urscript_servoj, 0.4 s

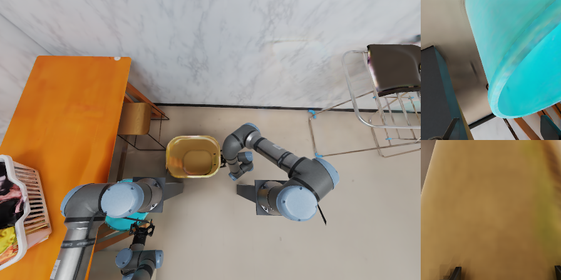R joints -52 -219 -77 76 137 148, 248 -30 252, -4 90 -44, -100 -4 1, 87. L joints -266 -168 -116 -35 85 25, -194 447 371, 74 14 -65, 16 91 37, 88. Camera 67 1 1514, 27 0 -96, 2 -100 0
servoj([-0.9056, -3.8161, -1.3451, 1.3187, 2.3913, 2.5913]) # right
rq_move(1) # right
servoj([-4.6449, -2.9255, -2.0278, -0.6113, 1.4834, 0.4342]) # left
rq_move(0) # left

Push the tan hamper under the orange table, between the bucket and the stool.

servoj([-0.7870, -3.8094, -1.3152, 1.3530, 2.3024, 2.6883]) # right
rq_move(0) # right
